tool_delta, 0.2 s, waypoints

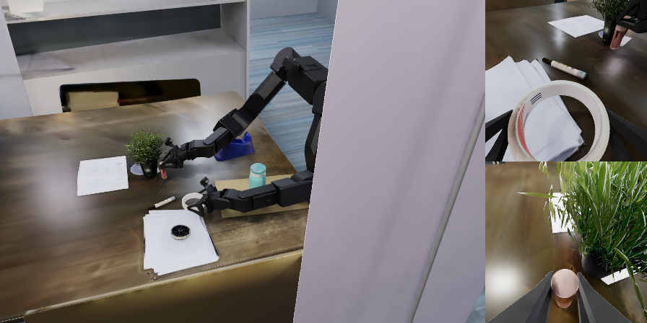R -361 1124 1623, -89 45 -5, -7 -4 100, 25. L -196 1154 1397, -87 36 34, 36 -1 93, 94. Camera 1228, 0 56 83, 100 0 0

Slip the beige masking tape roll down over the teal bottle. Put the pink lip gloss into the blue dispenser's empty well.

R517521454504504480475 L523510470501503501459
